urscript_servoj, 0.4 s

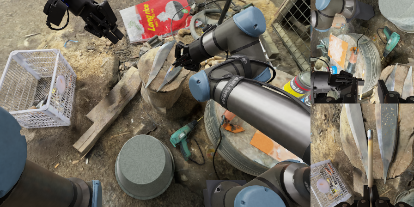R joints -64 -90 -121 -30 111 66, 504 -129 437, 25 49 -83, -50 -67 -55, 6. L joints -83 -100 -79 -120 49 -142, 485 80 590, -31 -68 -67, 22 63 -74, 31. Camera 62 -33 982, 44 -1 -90, -1 -100 1
servoj([-1.1159, -1.5707, -2.1198, -0.5299, 1.9354, 1.1461]) # right
rq_move(237) # right
servoj([-1.4443, -1.7377, -1.3858, -2.1019, 0.8568, -2.4704]) # left
rq_move(166) # left

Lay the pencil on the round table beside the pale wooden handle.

servoj([-1.4288, -1.7815, -1.9613, -0.6921, 1.7815, 1.4115]) # right
rq_move(255) # right
rq_move(167) # left
